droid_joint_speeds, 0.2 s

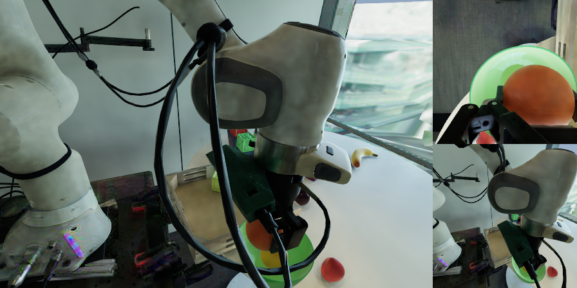R joints -10 -3 -22 -147 0 142 -32, 377 -231 124, -2 3 -100, -1 100 3, 69. Camera 184 -454 466, 32 82 -48, 93 -35 2

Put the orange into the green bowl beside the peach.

[0.00, 0.06, 0.00, -0.02, 0.02, 0.09, 0.00, 0.67]
